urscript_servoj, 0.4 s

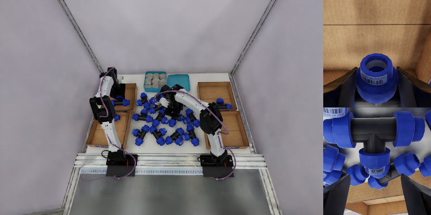R joints 41 121 106 -77 2 -28, 290 -75 102, 0 -4 -100, 94 -34 1, 76. L joints 7 127 114 -68 1 6, 436 360 89, 17 0 -99, 3 -100 0, 55. Camera -159 -4 981, 49 5 -87, 1 -100 -5
servoj([0.7208, 2.1079, 1.8498, -1.3497, 0.0386, -0.4928]) # right
rq_move(30) # right
servoj([0.1303, 2.2203, 1.9962, -1.1851, 0.0144, 0.0988]) # left
rq_move(93) # left

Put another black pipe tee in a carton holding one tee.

servoj([0.7155, 2.1133, 1.6331, -1.1214, 0.0325, -0.5069]) # right
rq_move(31) # right
servoj([0.1256, 2.1931, 1.7686, -0.9611, 0.0099, 0.1040]) # left
rq_move(214) # left
